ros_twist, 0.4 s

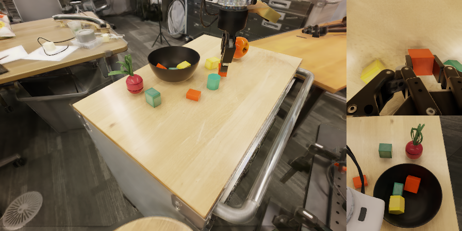R 551 -97 42, -2 0 -100, -51 86 1, 33. Camera 359 392 313, 46 -54 -70, -78 -63 -2

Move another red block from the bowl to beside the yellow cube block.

twist: {linear: {x: -0.001, y: 0.001, z: -0.004}, angular: {x: 0.00, y: 0.00, z: -0.01}}
gripper: {position: 0.053}
